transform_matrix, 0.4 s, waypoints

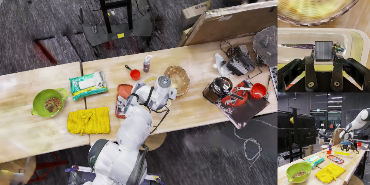R 569 -238 37, 0 0 -100, -86 -52 0, 39. Camera 244 -139 1216, 29 3 -96, 9 -100 0
matrix: 0.518 -0.856 -0.002 0.569 -0.856 -0.517 -0.004 -0.238 0.003 0.004 -1.000 0.037; gripper: 0.039

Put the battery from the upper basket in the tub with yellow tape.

matrix: 0.514 -0.857 -0.005 0.573 -0.858 -0.514 -0.005 -0.241 0.002 0.007 -1.000 0.036; gripper: 0.000
